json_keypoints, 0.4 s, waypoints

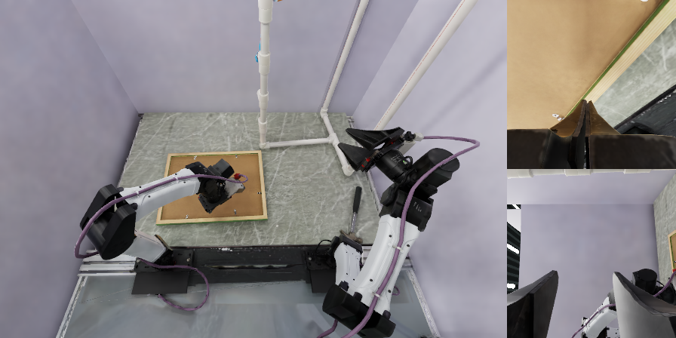R 230 -256 422, 86 50 -1, -1 0 -100, 52. L 173 146 70, 5 -10 -99, -83 -56 1, 0. Camera -123 6 855, 52 -3 -86, -2 -100 2
{"right": {"points": [126.6, -316.3, 423.0, 230.9, -256.1, 457.9, 229.9, -256.1, 385.4]}, "left": {"points": [167.1, 157.9, 189.2, 164.7, 140.8, 70.0, 181.3, 151.9, 69.8]}}

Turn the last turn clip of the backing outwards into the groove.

{"right": {"points": [126.5, -316.1, 422.9, 230.7, -255.8, 457.9, 229.8, -255.8, 385.4]}, "left": {"points": [183.2, 127.2, 189.4, 176.2, 101.5, 72.0, 196.0, 104.6, 71.8]}}
